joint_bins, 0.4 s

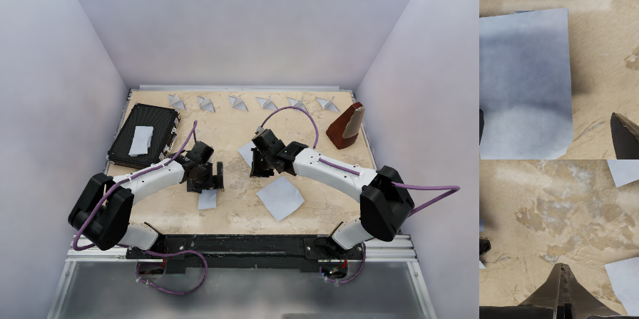R joints 44 91 62 -30 -1 43, 248 -27 95, 35 37 -86, 10 -93 -36, 0. L joints -32 85 45 -31 4 -35, 214 130 30, 22 -24 -95, 0 -97 24, 86. Camera -106 21 856, 48 0 -88, 0 -100 0

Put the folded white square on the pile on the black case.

128 128 128 128 128 128 0 113 142 146 105 91 122 254
